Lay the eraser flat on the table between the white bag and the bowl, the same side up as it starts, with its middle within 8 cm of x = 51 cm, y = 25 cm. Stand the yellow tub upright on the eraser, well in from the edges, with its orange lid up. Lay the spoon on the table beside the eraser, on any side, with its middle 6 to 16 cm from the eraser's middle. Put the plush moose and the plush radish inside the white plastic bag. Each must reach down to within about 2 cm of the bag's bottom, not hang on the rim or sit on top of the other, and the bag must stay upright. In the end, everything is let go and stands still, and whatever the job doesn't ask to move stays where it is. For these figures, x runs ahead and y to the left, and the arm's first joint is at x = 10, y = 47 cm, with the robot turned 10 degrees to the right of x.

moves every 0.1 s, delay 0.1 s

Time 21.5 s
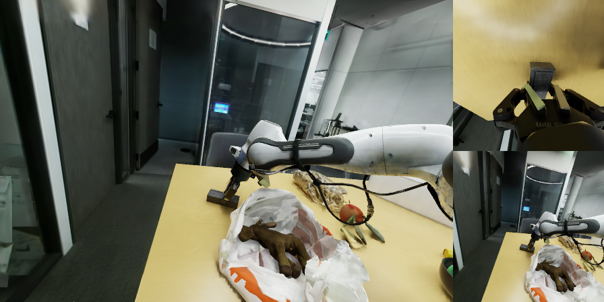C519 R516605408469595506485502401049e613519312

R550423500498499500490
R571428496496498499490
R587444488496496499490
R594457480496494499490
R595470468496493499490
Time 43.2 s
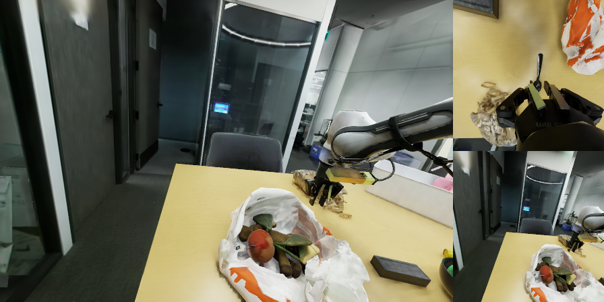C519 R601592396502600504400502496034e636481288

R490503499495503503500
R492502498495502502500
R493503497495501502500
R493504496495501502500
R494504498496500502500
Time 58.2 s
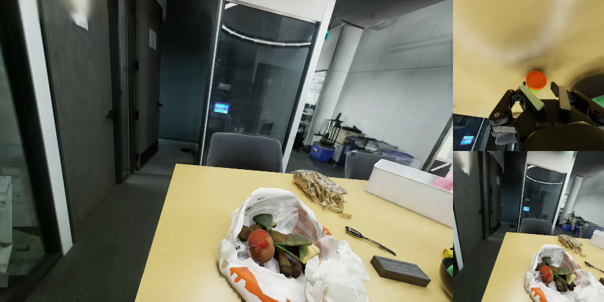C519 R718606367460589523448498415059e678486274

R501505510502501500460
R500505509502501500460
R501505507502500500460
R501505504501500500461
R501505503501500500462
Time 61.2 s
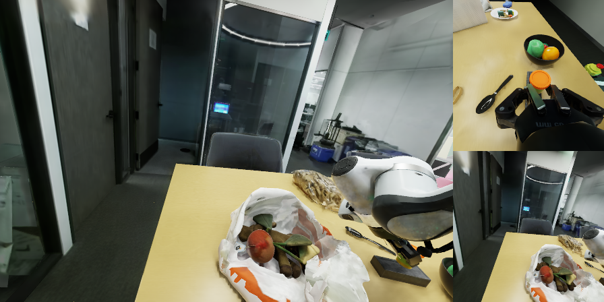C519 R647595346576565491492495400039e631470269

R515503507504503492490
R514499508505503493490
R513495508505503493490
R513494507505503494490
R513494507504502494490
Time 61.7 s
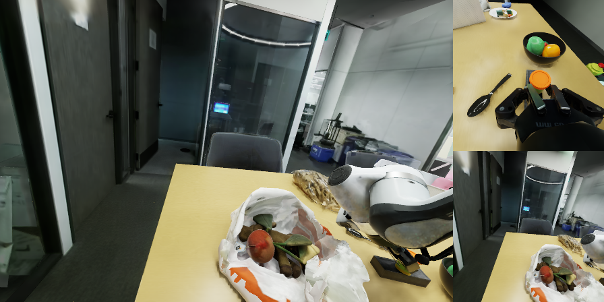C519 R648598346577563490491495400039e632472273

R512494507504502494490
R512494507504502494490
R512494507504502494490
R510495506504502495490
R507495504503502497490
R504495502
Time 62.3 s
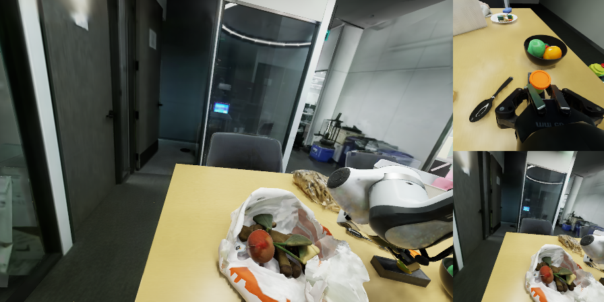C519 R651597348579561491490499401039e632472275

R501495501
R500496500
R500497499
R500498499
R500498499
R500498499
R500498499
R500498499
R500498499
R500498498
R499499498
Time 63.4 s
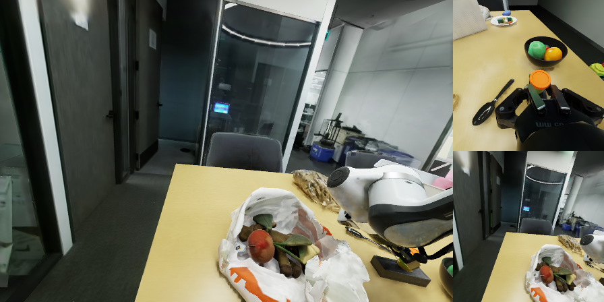C519 R651596349579560491489500401039e632472275

R499499498
R499500498
R499500498
hold
hold
hold
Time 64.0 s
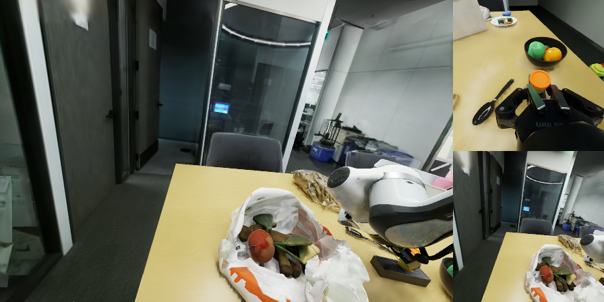C519 R651596348580560492489500401039e632472275

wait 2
R500503499
R500506498
R500505499
R500505500
R499504501500500500530
R499504501500500500530
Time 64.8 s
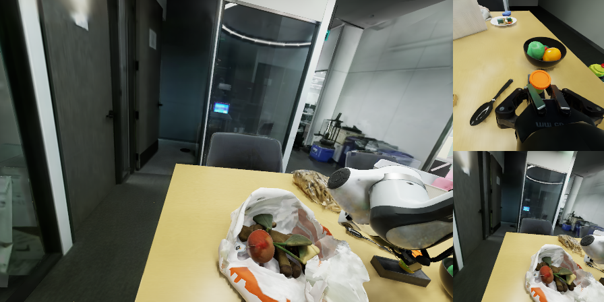C519 R651597347580560491489500401039e632472274

R499504501500500500530
R499504502500500500522
R499504502500500500513
R499504502
R500504502
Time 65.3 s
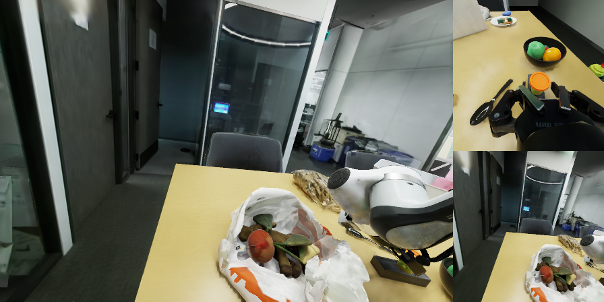C519 R651597347580560491489500401069e632472275

R500503502
R500502502
R500501502
R500500502
R500500502
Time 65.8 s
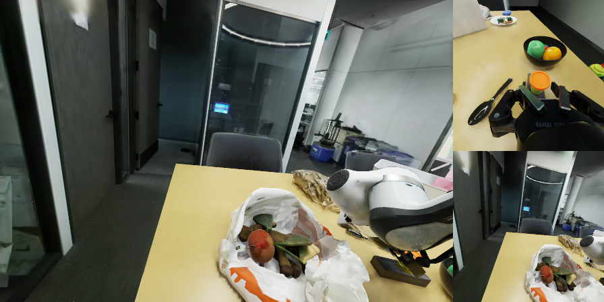C519 R651598347580560491490499401069e632472275

hold
R492492502
R484484503
R475470503
R468459501
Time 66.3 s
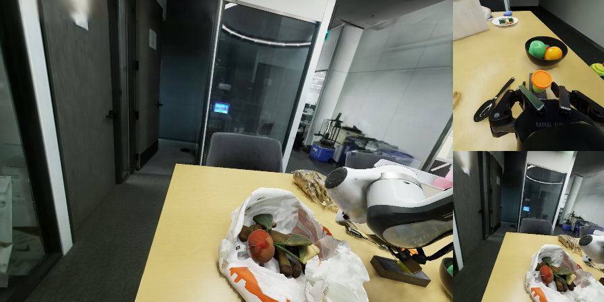C519 R649595350580559493490501400069e631472274

R470453497
R476451495498501502500
R485459493497500502500
R491469492496500502500
R496481491496500502500
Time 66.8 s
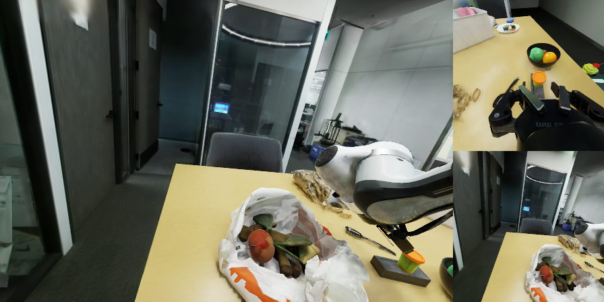C519 R640581352580559494490504401069e628470270

R497490490496501502500
R498494490496501502500
R498495491496500502500
R498495491496500502500
R498495491496500502500
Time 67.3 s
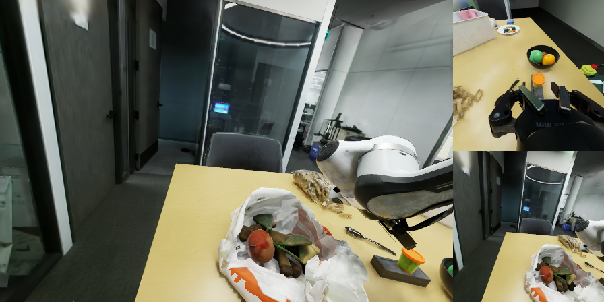C519 R640580351580559493489503401069e628469268

R499495492497500501500
R499496495
R500498496
R501500498
R502501498
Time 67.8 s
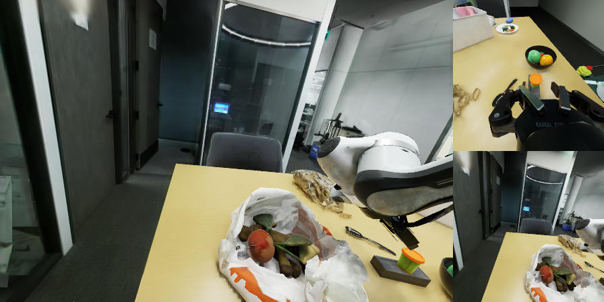C519 R639578350580560492490500401069e628469266

R502502499
R502502499
hold
hold
hold
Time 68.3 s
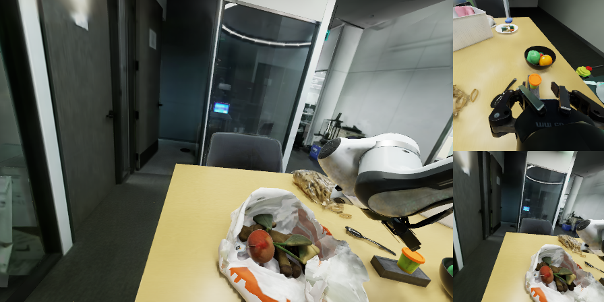C519 R640578349580560491489500401069e628469266

hold
hold
hold
hold
hold
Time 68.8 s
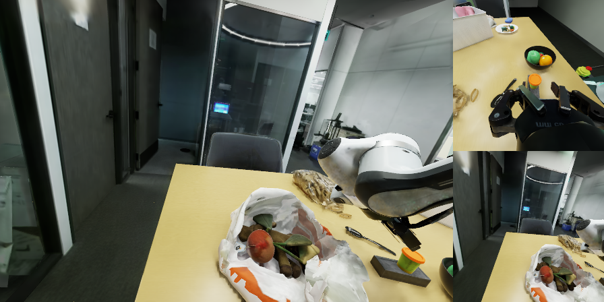C519 R640578349580560491489500401069e628469266

hold
hold
hold
hold
hold
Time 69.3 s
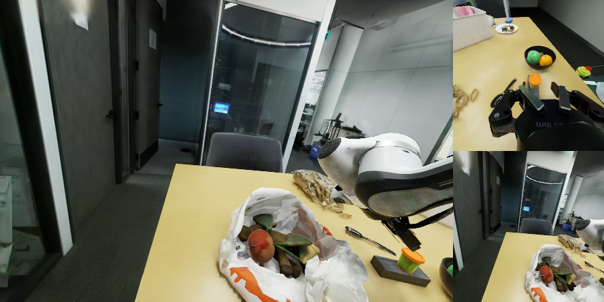C519 R640578349580560491489500401069e628469266

done
